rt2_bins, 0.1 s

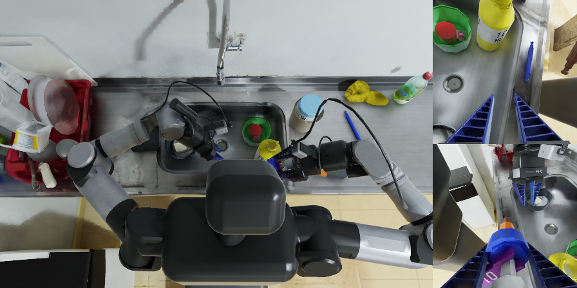R 220 -156 315, -1 87 -50, 98 -10 -19, 56. L 295 14 210, -14 -61 -78, -92 -21 33, 33. Camera -18 29 1218, 33 0 -94, -1 -100 0

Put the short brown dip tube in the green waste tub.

0 128 128 128 128 128 128 217 131 127 138 115 117 122 172
